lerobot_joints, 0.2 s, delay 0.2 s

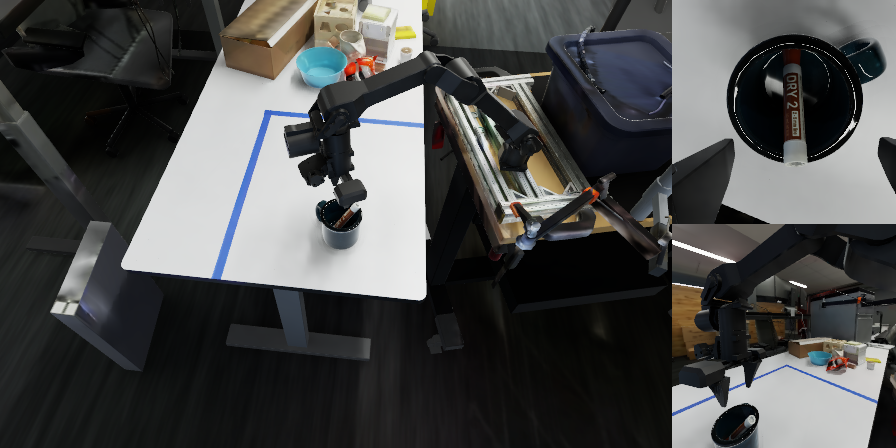R joints 21 138 122 -76 -4 -5, 425 178 162, -6 5 -100, 43 -90 -7, 72. Camera 372 798 909, 6 -58 -81, -99 -10 0
{"j1.pos": 21.2, "j2.pos": 138.4, "j3.pos": 122.4, "j4.pos": -76.1, "j5.pos": -4.0, "j6.pos": -4.5, "grip.pos": 84}

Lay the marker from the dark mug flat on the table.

{"j1.pos": 21.9, "j2.pos": 143.5, "j3.pos": 125.4, "j4.pos": -77.7, "j5.pos": -3.9, "j6.pos": -4.3, "grip.pos": 42}
